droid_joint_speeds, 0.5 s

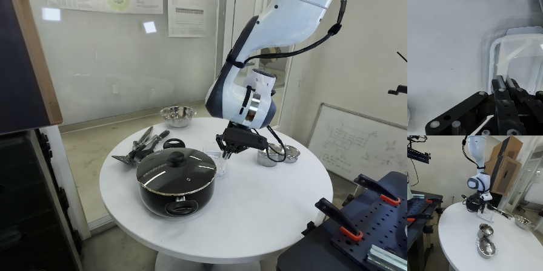R joints 12 41 5 -124 58 185 -7, 571 81 73, 30 7 -95, 57 79 23, 3. Camera 42 555 515, 73 -51 -45, -56 -83 3

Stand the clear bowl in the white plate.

[0.01, -0.01, -0.03, -0.01, -0.01, -0.02, 0.00, 1.00]
